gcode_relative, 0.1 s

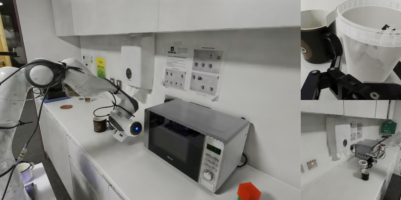R 599 101 50, 23 90 -38, 97 -25 -1, 87. Camera 74 -784 571, 65 70 -31, 74 -67 4

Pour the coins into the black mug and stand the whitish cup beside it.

G91 G1 X0.2 Y0.6 Z-0.2
